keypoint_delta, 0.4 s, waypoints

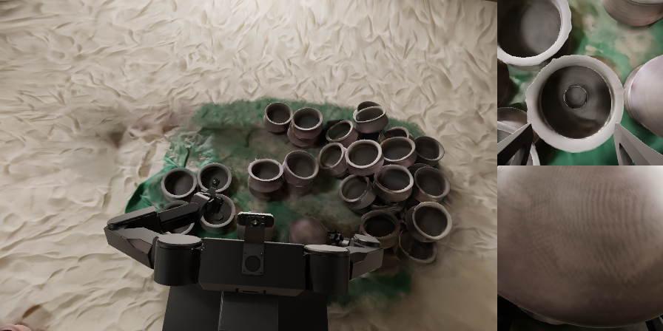R 399 1455 431, -79 52 33, 38 0 92, 100. L -130 1246 560, 19 88 43, 90 1 -43, 67. Camera 1498, 2 86 52, 100 -2 0

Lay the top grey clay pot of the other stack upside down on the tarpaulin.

R470502517500492483476494482 L500500500504500498496500502
